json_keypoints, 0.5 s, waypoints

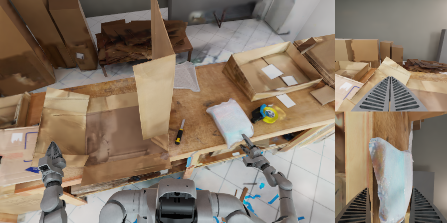R 481 -498 64, 89 28 -37, 35 12 93, 95. L 281 642 361, 88 42 -21, 43 -90 1, 0. Camera -106 42 1309, 55 0 -84, 3 -100 2
{"right": {"points": [374.7, -531.5, 108.0, 460.7, -504.6, 10.2, 501.2, -491.3, 116.9]}, "left": {"points": [175.3, 591.9, 386.7, 285.6, 633.1, 361.4, 277.0, 651.2, 361.2]}}

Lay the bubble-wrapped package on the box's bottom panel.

{"right": {"points": [401.7, -523.4, 106.3, 487.7, -496.4, 8.3, 528.5, -483.8, 115.9]}, "left": {"points": [175.6, 591.6, 386.8, 285.8, 632.9, 361.4, 277.2, 651.0, 361.3]}}
